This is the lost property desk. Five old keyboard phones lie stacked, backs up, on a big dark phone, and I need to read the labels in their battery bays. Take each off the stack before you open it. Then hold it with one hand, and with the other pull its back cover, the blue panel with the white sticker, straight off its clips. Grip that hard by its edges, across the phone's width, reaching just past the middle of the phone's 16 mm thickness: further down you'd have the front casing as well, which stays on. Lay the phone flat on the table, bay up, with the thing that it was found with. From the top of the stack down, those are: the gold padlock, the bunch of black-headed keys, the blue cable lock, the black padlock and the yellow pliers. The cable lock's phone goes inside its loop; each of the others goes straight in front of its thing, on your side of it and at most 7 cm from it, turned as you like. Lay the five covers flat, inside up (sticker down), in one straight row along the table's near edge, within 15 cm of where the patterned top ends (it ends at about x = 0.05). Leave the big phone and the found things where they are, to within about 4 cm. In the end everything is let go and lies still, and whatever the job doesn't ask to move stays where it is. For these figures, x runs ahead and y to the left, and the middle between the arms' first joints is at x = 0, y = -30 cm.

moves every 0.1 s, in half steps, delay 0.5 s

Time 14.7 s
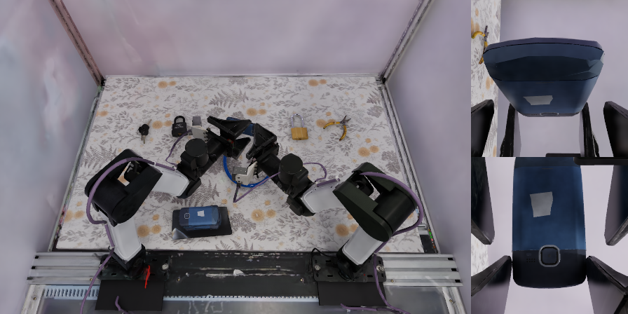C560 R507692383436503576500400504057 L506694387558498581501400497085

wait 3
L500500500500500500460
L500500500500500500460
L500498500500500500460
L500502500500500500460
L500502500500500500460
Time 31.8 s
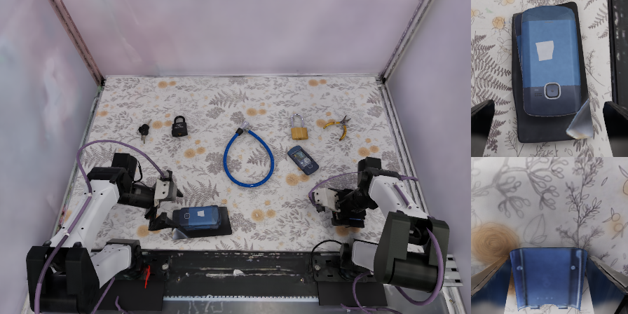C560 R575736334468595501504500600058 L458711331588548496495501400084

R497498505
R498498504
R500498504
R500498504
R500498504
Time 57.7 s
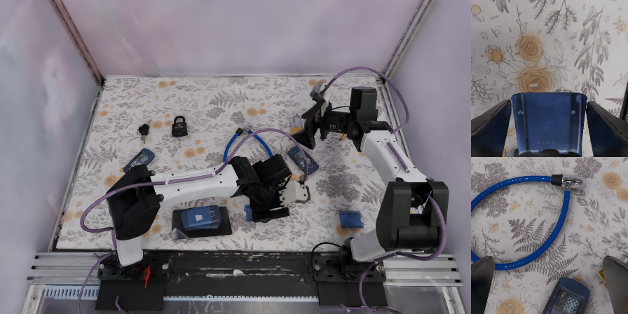C560 R540687388416533543548506588085 L518721333544590497498497400058

L498532499
L499518497
L496512495
L492508494496506503490
L488510494495504504490
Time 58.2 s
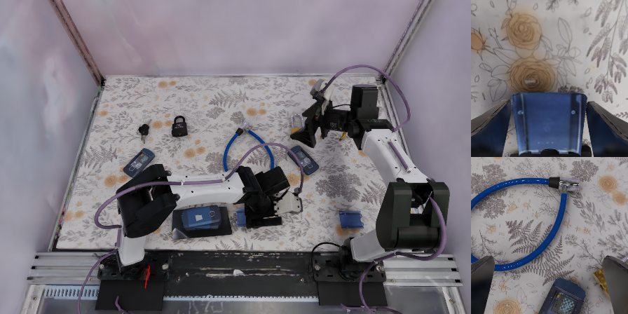C560 R541686389416533544548505588085 L512733333534594498498499400058

L486510493495504504490
L487508491495504504490
L487508491495504504490
L490504493496504503490
L493502492
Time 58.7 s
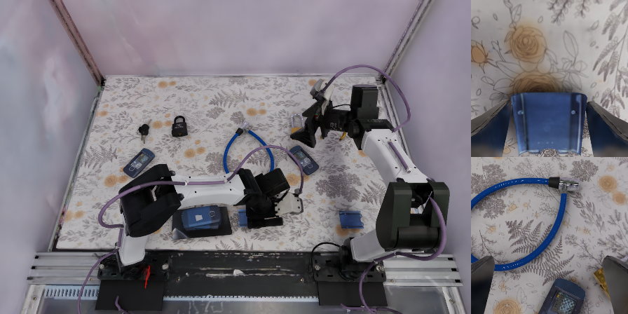C560 R541686389416533544548505588085 L514735334536593499498500400058

L495502493
L494500495
L496500495
hold
hold
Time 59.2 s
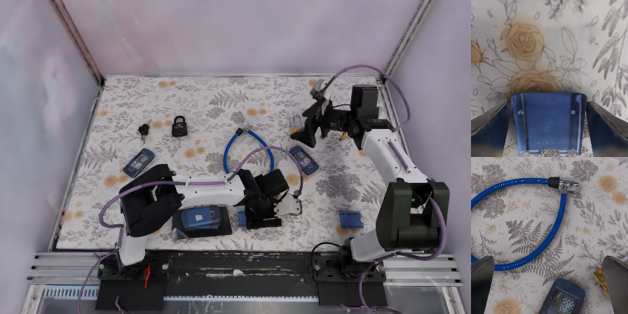C560 R541686389416533544548505588085 L513736333535594499496500400058

hold
hold
L500488500501500498528
L500478500501500494528
L502452501504500488526
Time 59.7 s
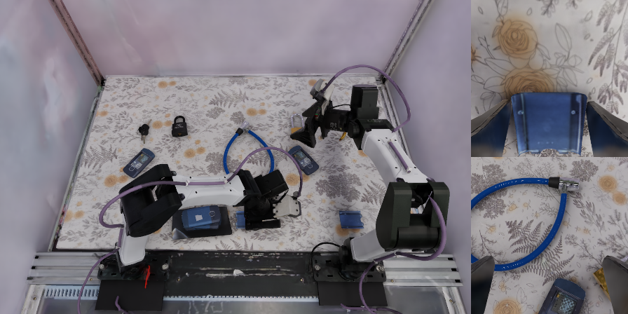C560 R541686389416533544548505588085 L512737332535594497495498400058

L504424502508500479500
L510396507513498471500
L513382509515498467500
L500392518509484464500
L484412528505470464500
R487504486500498500500 L455434544491444460500
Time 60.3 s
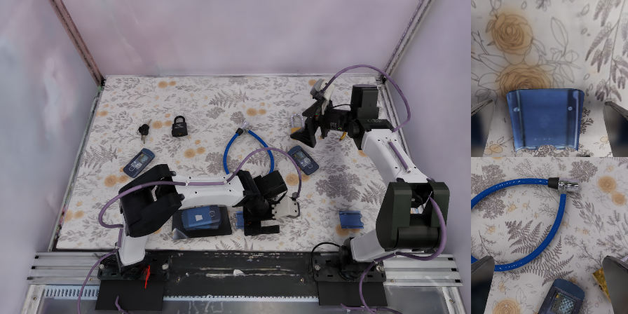C560 R541686389416533544548504588085 L511736332534594496495498400084

R474510476498494499500 L447440565484422452500
R440522442497486496500 L443440577480408443500
R408534408495478493500 L449436579479404435500
R380538383496472491500 L453432579478406428500
R377534379498470490500 L455430580479408427500
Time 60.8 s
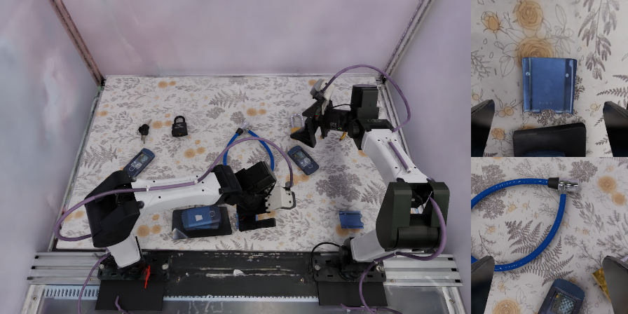C560 R541686389416533544548504588085 L508720332549587503501503400084

R384536385500474491500 L453428584479410422500
R386542388498476490500 L453426584482414421500
R388546389498478490500 L448424584484418418500
R387542391498478490500 L447422583486422417500
R390544395500480491500 L443418586490426414500
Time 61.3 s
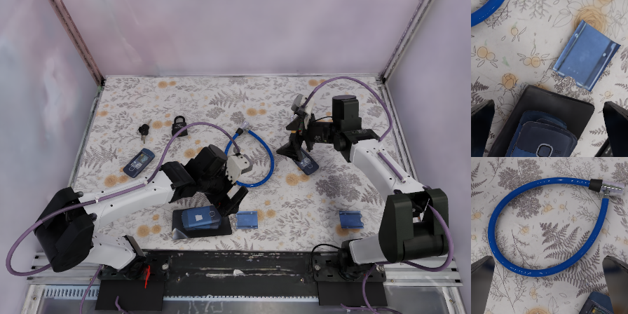C560 R526691377413537532536505593085 L490716343562575524553482417084

R389544396503480490500 L441416585492430413500
R391560402501482489500 L439414585498434411500
R395576406499484488500 L437412585501438411500
R423570432500490491500 L432406585508442410500
R445554454501496494500 L428402585513446408500
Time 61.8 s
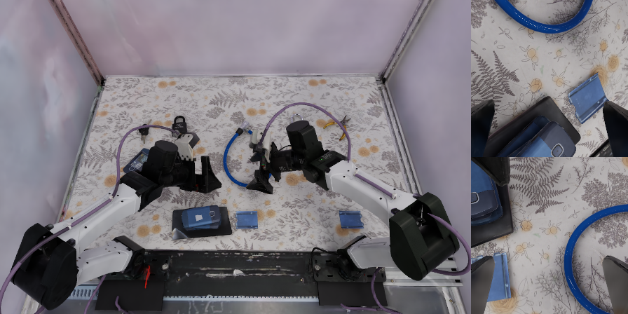C560 R501699353410543511514505599085 L474711355566555551575446461084

R472528484 L426402584518450411500
R487514495 L426402579520454412500
R494506499 L441400564525464428500
R496504494 L454398551532472442500
R500508491 L470406532532482464500
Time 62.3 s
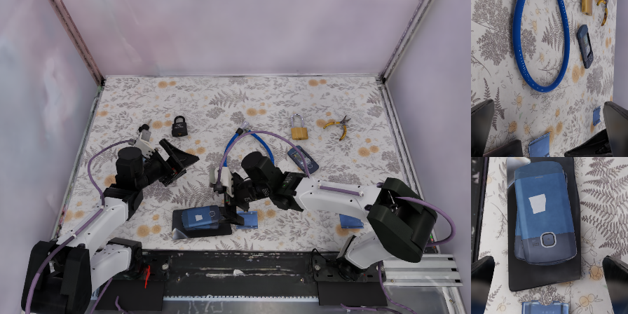C560 R480710333413550495497505600085 L459706367556533576550414500084

R500508491 L480422521529488479500
R501508489 L485438512524492488500
R502508492 L486452511522492493500
R502506496 L486462511518492496500
L487468509514492498500
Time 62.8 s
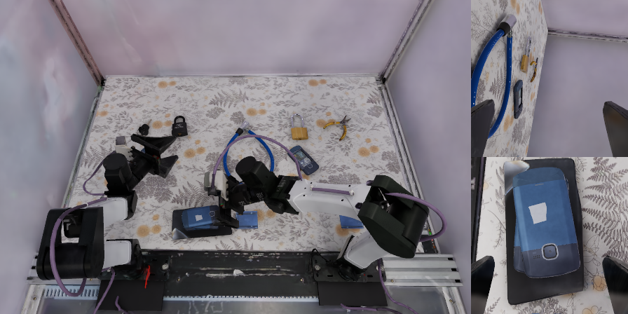C560 R478711333413549497499504600085 L449701378544514589509401511084

L488472510512494499500
L490478506510494498500
L493480505509496500500
L498486504506498501500
L499494502
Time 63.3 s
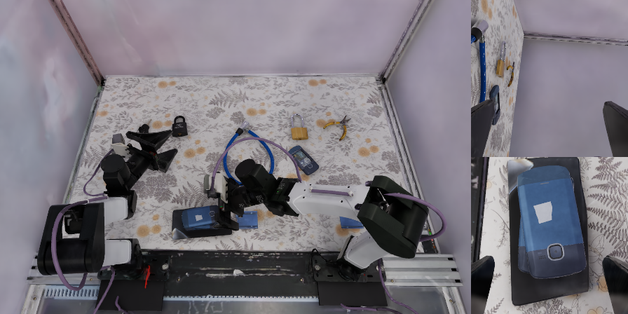C560 R477712331413550497499504600085 L448695380543505590502400504084

hold
hold
hold
R499502502502496501500
R499502502502492501500
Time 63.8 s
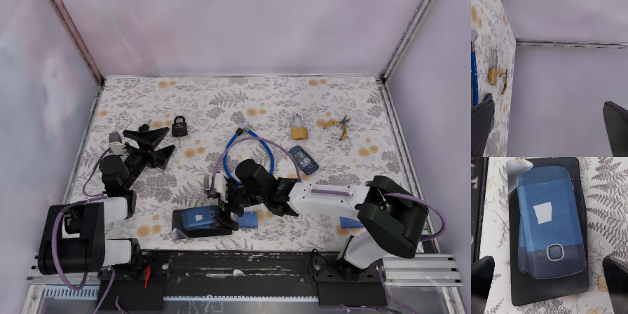C560 R477712332413550497499504600085 L447693381540500591501400500084

R494516504504484502500
R489524504504476505500
R486532506505474507500
R485532508507476508500
R484520505506480510500
R487514503506486510500
R490502502506490510500
R494496504504494509500
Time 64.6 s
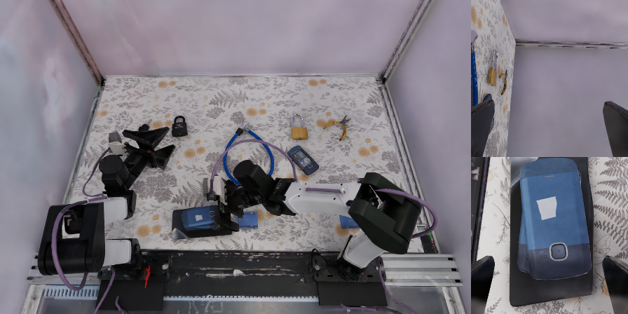C560 R477717331415551492493505600085 L447692380540500592502400499084

R496494503504494506500
R497494501502494505500
R500496500500494504500
R500496500
hold
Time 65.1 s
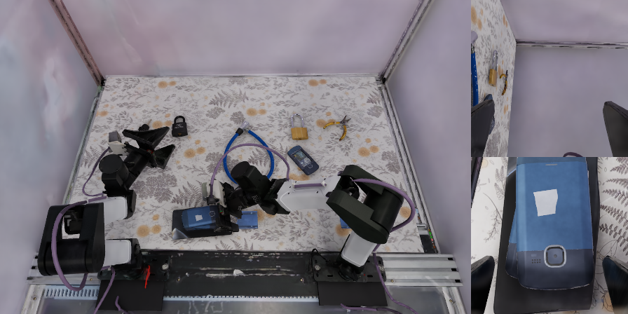C560 R476724332415550487486503599085 L447692381540500592502400499084

hold
hold
hold
hold
R502500501501502498460
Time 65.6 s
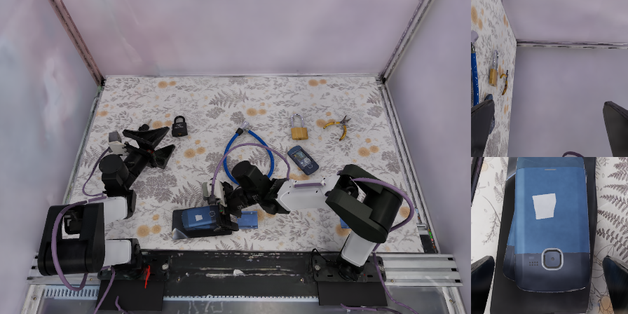C560 R475723332414548486485502599085 L447692381540500592502400499084

R501500503501502498460
R502500501501502498460
R502500501501502498460
R502500501501502498460
R502500501501502498460
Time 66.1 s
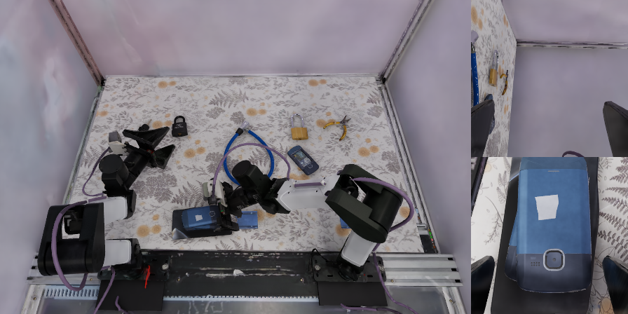C560 R475723332414548484483502599079 L447692381540500592502400499084

R502492501502502501490
R502482501503502504490
R501458503507502508490
R499436502511502514490
R504414511520504522490
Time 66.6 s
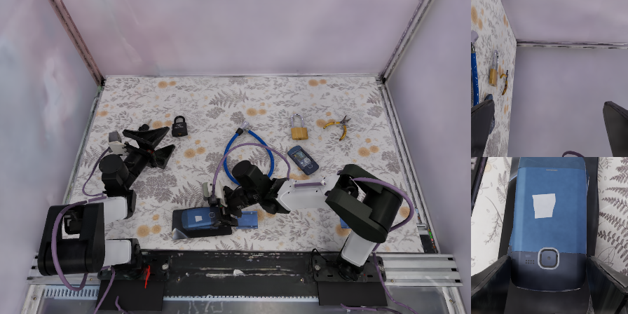C560 R475723332414548484483502599058 L447692381540500592502400499084

R504398522530504529490
R521406551549510532490
R534416583566518534490
R546426609584526529490
R549426624595530526490
R548416630606532520490
R550408635611536516490
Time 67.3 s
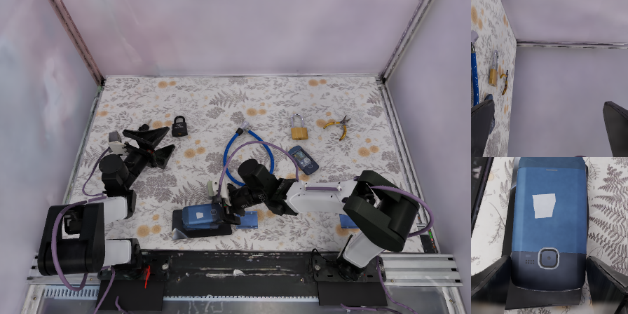C560 R478714332411543489485494599058 L447692381540500592502400499084

R555402635615540507490
R556396636616542501490
R561394636617546490490 L519500498500502500500
R565400636615550482490 L537500498500504500500
R568410627607552476490 L584502493499510497500
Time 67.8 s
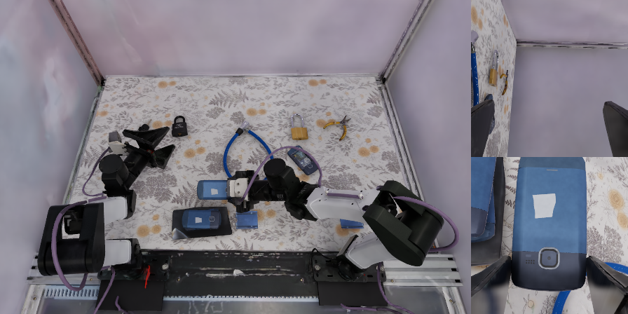C560 R489710348408535519500452588058 L447692381540500592502400499084

R569414616598552471490 L623504491499514497500
R553416585577542481490 L649506490497516496500
R535416558561530491490 L652510496497512496500
R518416536544518502490 L647506503497508496500
R507422526532512507490 L644502504500504496500
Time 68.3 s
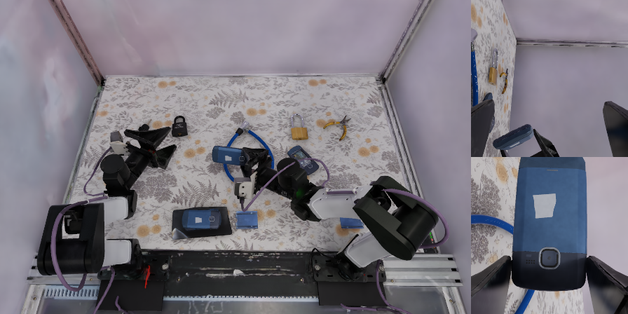C560 R499702369419520555507411544058 L450692380542500591502400499084

R503432520523508512490 L628500513500502496500
R502440519519508512490 L612500523501500494500
R500440518518506514490 L578500540501494494500
R498440517518506514490 L552502551501492494500
R497446514516504513490 L536502548501492494500
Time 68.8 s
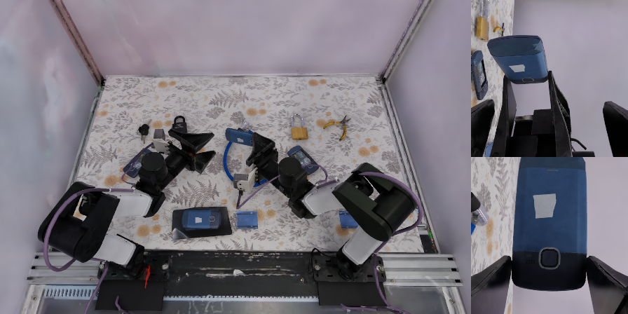C560 R507700380432513573495401513058 L482694376558502581503400501084

R500460509511502510490 L532502543500494496500
R503480504506502505490 L527504531
R502494501 L521506524
L513512514
L510518507
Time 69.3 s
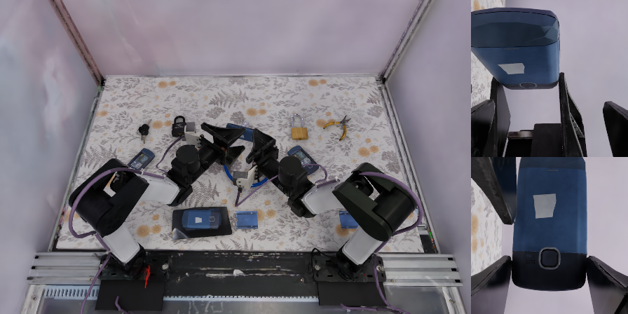C560 R507696381434508575497400508058 L502694381561501579502400499084

R498504499 L506520501
R498504499 L506520501
R498504499 L506520501
R498504499 L506520501
R498504499 L504516500
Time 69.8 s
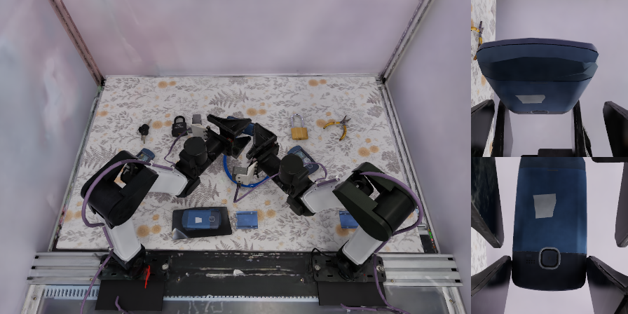C560 R507692382435502576501400503058 L506692387560498580500400497084

R498504499 L503510499
R498504499 L504502497
R498504499
R498504499
R498504499
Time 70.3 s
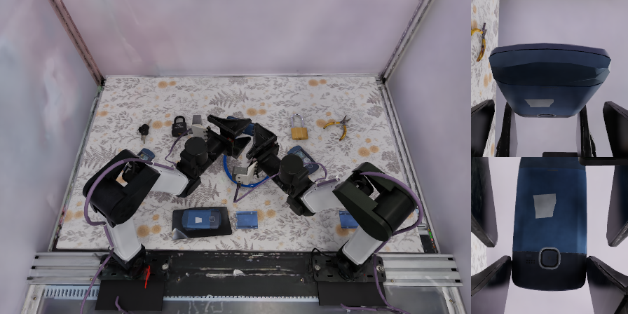C560 R507692382435502576501400503058 L506694387559499581501400498084

R498504499
R498504499
R498504499
R498504499 L500502500500502500460
L500502500500500500460
L500502500500502500460
L498502499500502500460
L500502500500502500460
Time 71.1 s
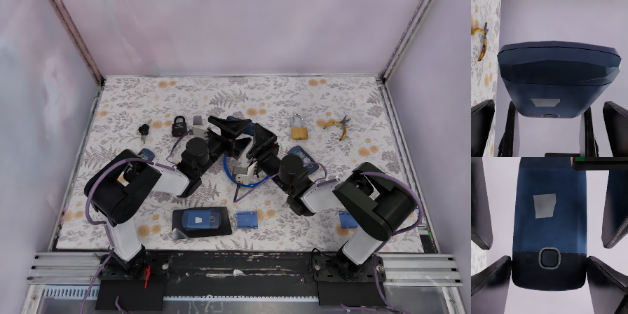C560 R507692382435502576501400503058 L506694387559500581500400499084

L501502498500502500460
R502500501 L500502496
R503500504 L498500495
R507500508 L496500491
R510500512 L490500488
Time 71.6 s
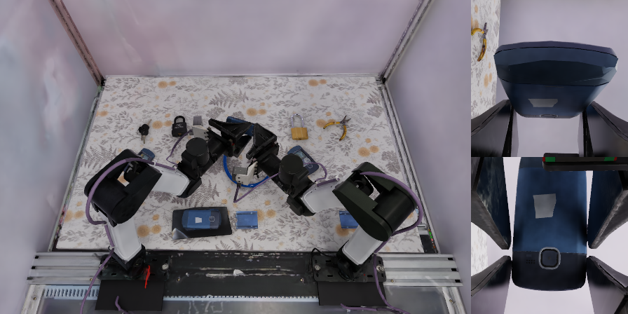C560 R507692383435502576501400504058 L506694387559499581500400499059

R514500516497500501490 L488500485
R517500520 L486500479503500499490
R517498520491502504490 L487498478507502499490
R520496522486504506490 L487494478510502498490
R524494523479508510490 L489492481515504497490
R529492522476512512490 L497488480518506496490
R532490521478514511490 L498486481518506496490
R531492518481514511490 L500488482515506497490
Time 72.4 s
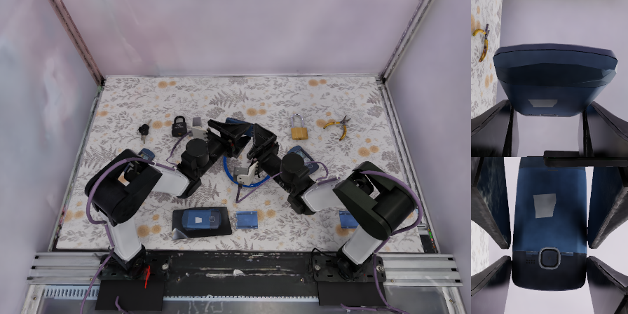C560 R507693383432504573500400505058 L505695387558500582499400500059

R519492507487508507490 L497488487513504497490
R511490501492506507490 L496492489510504498490
R508486502496504507490 L496494489507502499490
R508480502499504506490 L496496491
R508478502502504505490 L498498495
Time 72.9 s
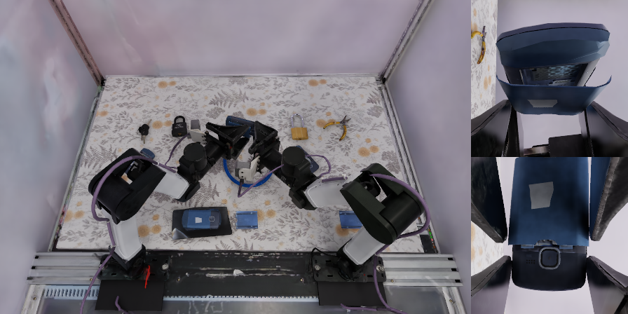C560 R508693385432509573503401515058 L504695386558495582498400496058

R505482503502504505490
R505492503
hold
R502504501
hold
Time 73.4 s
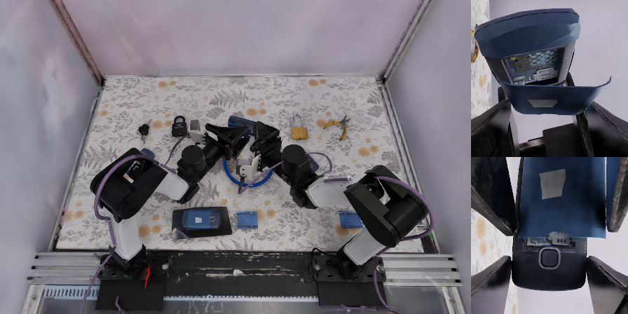C560 R509694385433512573504402520058 L504694385559491581497400492058

hold
hold
hold
hold
hold
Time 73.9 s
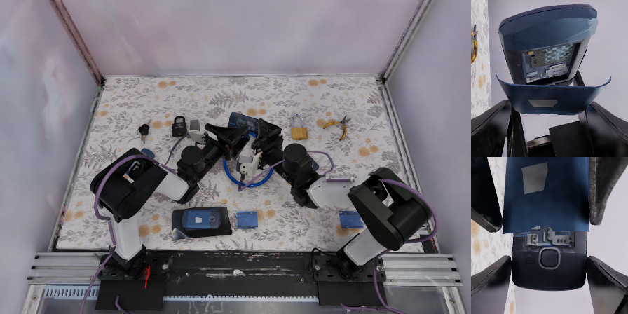C560 R510691386434510575507402519058 L504694385559490580496400491058

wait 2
R501506503 L496502495501502503490
R504508506497500501490 L491502491
R509524509480502512490 L476504472512510520490
R510540512460504525490 L461498458526518533490
R504558505438506538490 L448486449547528549490
R498574495422508548490 L442476450563534557490
R489582481410512553490 L454482450572542561490
R487586473406516558490 L467498445577546566490
R487584469403522558490 L484508443579550565490
R487582464403528558490 L494512441583550562490
R487584464403534558490 L499512439587550558490
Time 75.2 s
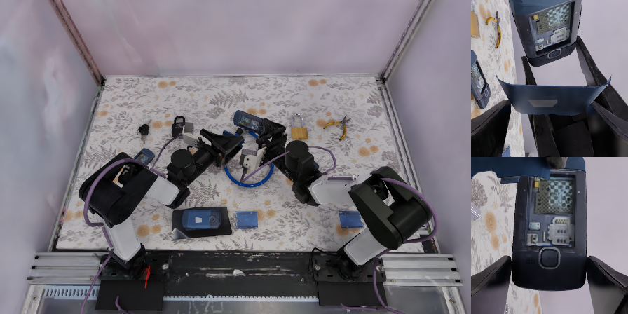C560 R513695388437514576519407533058 L498697379566493574511402481058

R488588462404540557490 L499508444590550552490
R489602463413544552490 L498504447594548545490
R493614465420548547490 L497500453597548538490
R497608471442538531490 L498498461590544530490
R499594479461528520490 L497496467583540522490
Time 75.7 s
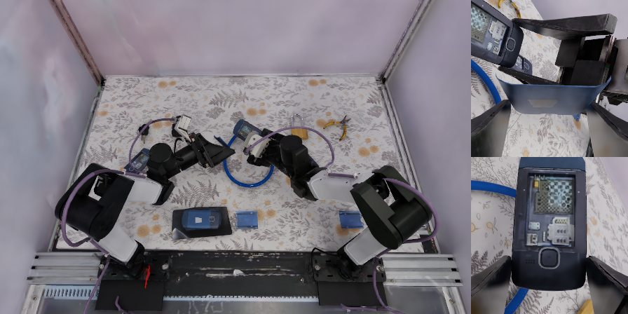C560 R512706387439531573552446566058 L492695371586492551531429436058

R497570483478514511490 L496490482558528514490
R494552486492506507490 L496486494539516507490
R495538484 L496484503523508503490
R497528485 L496484507513502502490
R497520485 L495484509507500499490
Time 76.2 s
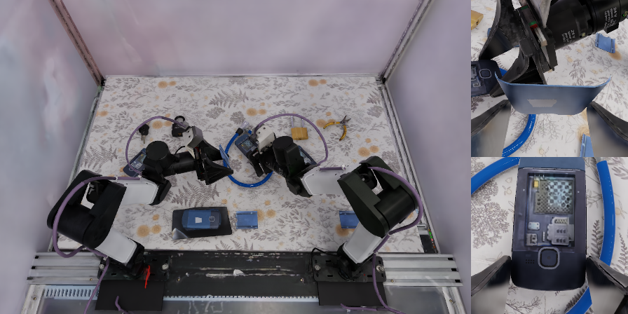C560 R513723384446547570577494563058 L492697361598496520518479404058

R497518485 L496484512
R497520483 L496486512
R501522480495498497490 L498490508
R501524480493498496490 L499496502
R501524480493498496490
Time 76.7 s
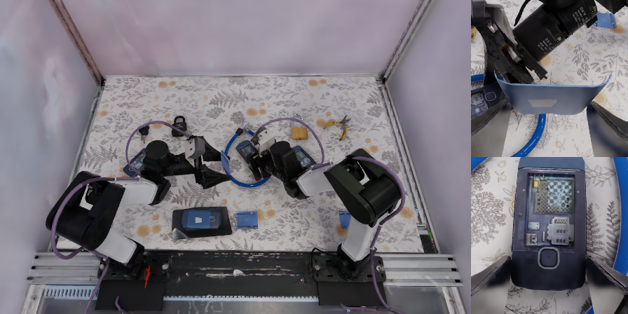C560 R512730384448548571581501559058 L492697358600498508508500400058

R501522480495498497490
R501516485
R502508492
hold
hold
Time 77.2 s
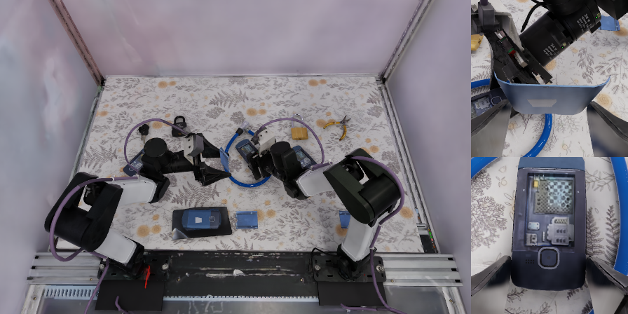C560 R512730384447547571581501559058 L492695360600497509509502400058

R499492502502500501521
R499482502504500502521
R499462502509500505520
R500442500512500508500
R497416492516492517500
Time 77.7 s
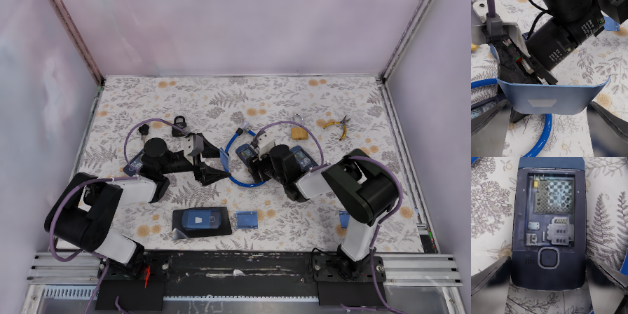C560 R512733382447549570580501560058 L492695360600497509509502400058

R493396487517484524500
R483382467515462537500
R472372450514442547500
R469366433515424550508
R458360418519410550508
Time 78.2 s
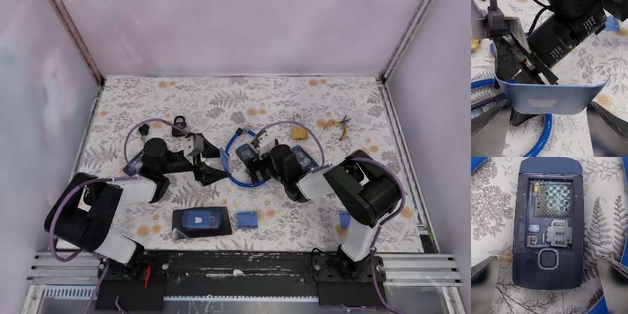C560 R512729382447546571580501560077 L492695360600497509509502400058

R451356406523398543506
R453354398527394536500
R460366406527404527500
R468372421529416522500
R471412438520438513500
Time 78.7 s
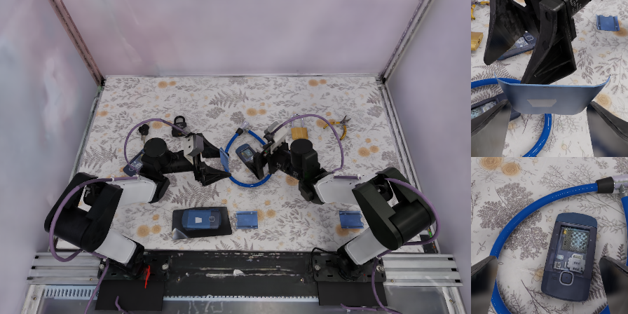C560 R510708377424523561564511576082 L492695360600497509509501400058

R469450455512456506500
R457478469504466502500
R442496477498470499500
R437502484495474497500
R441502488495478497500
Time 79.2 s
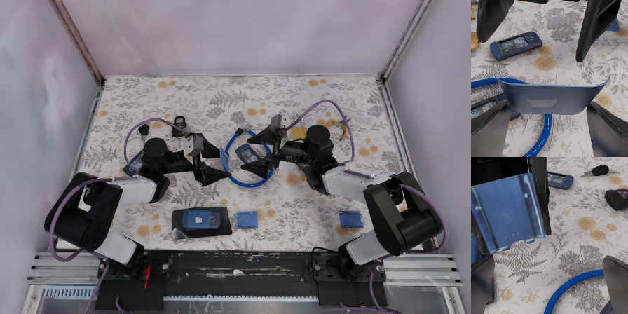C560 R502686365401499515515506599085 L492695360600497509509501400058

R456498493496484498500
R468496497496486498500
R483498498496490498500
R491496500496494498500
R495496497496494498500
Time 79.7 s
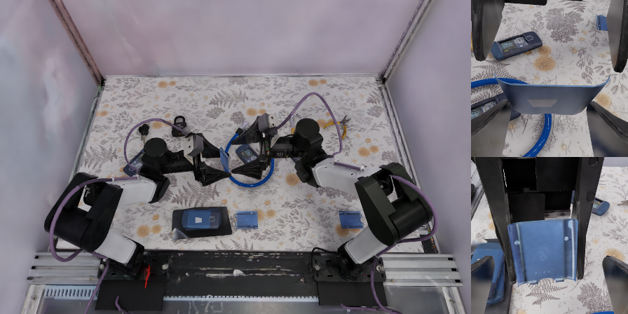C560 R492682360400496496495502600085 L492695360600497509509501400058

R496494498
R496496498
R496496498
hold
R499504497
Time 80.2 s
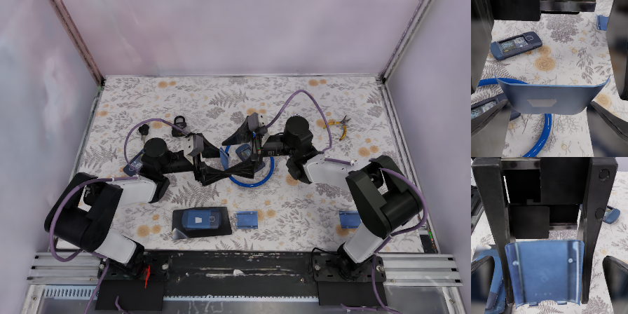C560 R487683360400496491491503600085 L492695360600497509509501400058

R501506498
R500506500
R500504500
hold
hold
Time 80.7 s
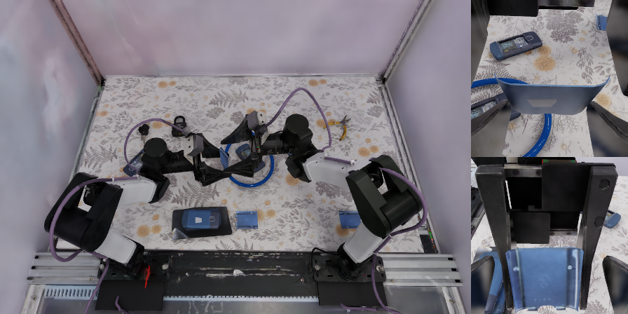C560 R487681359401496489489502599085 L492695360600497509509501400058

hold
hold
R500498500502502501460
R500498500502502501460
R500498500502500501460
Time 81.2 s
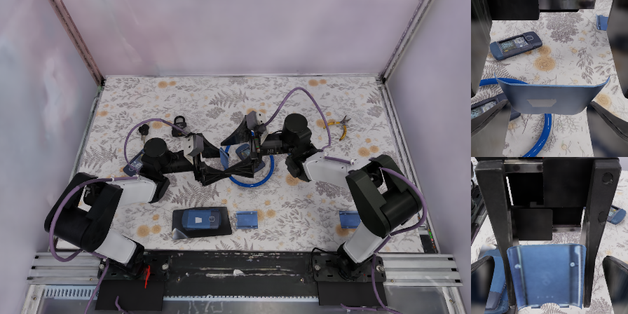C560 R487682359401497488488505599085 L492695360600497509509501400058

R500500500503500499460
R500498500503500499460
R500498500502500501460
L498500499500500500527
L496500500500500500527
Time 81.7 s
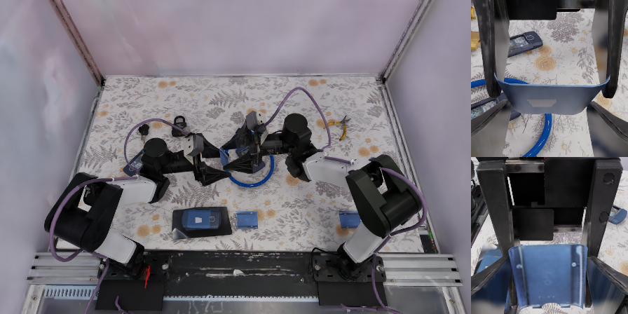C560 R487682359401497488488505599058 L492695360600497509509501400058

R504498500 L479500498500500500526
R508498502 L462500496
R530508495502508496490 L441500488501498503500
R551518492502514492490 L434496475504498505500
R590544474503530477490 L437500457505494512500
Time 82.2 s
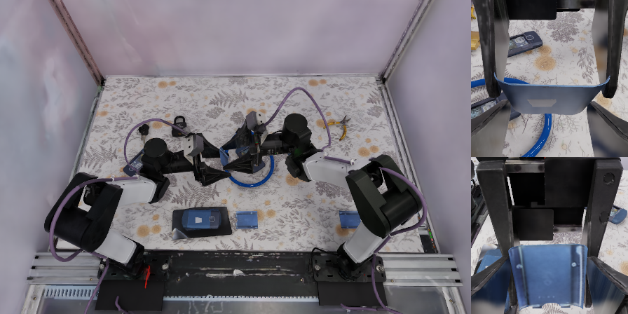C560 R487682359401497488488505599058 L492695360600497509509501400070

R619562469502546465490 L444516442503492521500
R639584461504552448490 L449538433496490529500
R646604460502552434490 L449556432491488536500
R651630460496546419490 L444574433484488541500
R657654452486540408490 L442586433479488545500
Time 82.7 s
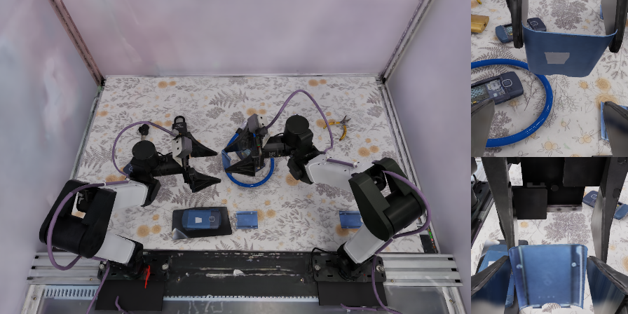C560 R490684357401499490490505599058 L483696359599499513513500401084

R665668440478526397490 L440588429476492546500
R670666430474514393490 L439582426478496547500
R675650425472498392490 L439576426482502545500
R673626424473484394490 L441576423485506544500
R660610429470470404490 L450572430485510537500
